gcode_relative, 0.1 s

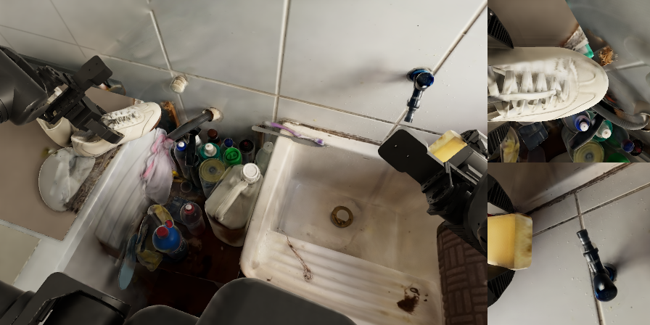R 475 -234 264, 79 -20 -58, 50 -33 80, 56. L 432 511 45, 27 -18 -94, -54 -84 1, 77. Camera 106 32 751, 43 15 -89, 32 -95 0

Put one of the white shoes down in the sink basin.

T1 G91 G1 X0.0 Y0.0 Z0.0 A0.0 B0.0 C0.0 S15.4
T2 G91 G1 X-2.1 Y-5.5 Z14.8 A-0.2 B0.0 C-0.3 S35.7
